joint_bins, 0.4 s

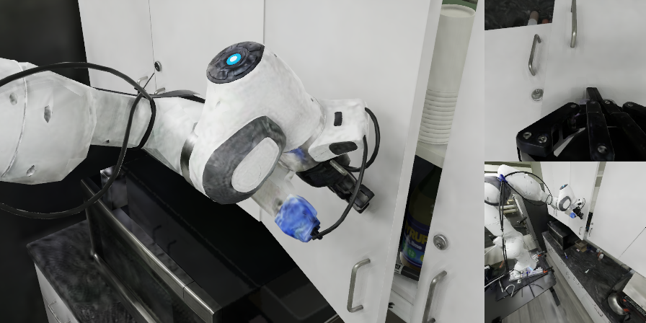R joints -12 -5 12 -122 -4 155 5, 665 -5 731, 60 -5 -80, 6 100 -2, 1. Camera 110 -517 1281, 47 70 -54, 83 -56 0

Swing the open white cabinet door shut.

126 147 129 150 139 126 107 0
